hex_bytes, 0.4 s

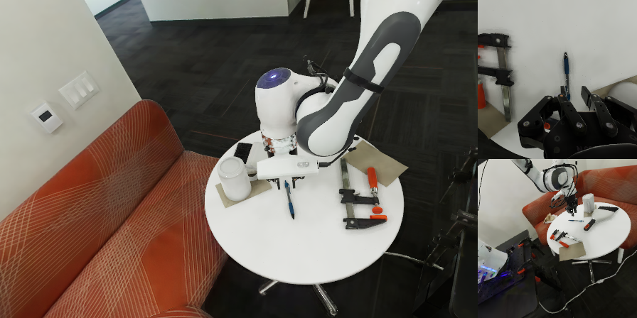R 17 626 467, 1 100 -3, -100 1 6, 38. Camera 703, -14 72 68, 98 19 0

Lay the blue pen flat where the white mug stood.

8127E98077FA7EB7D3915
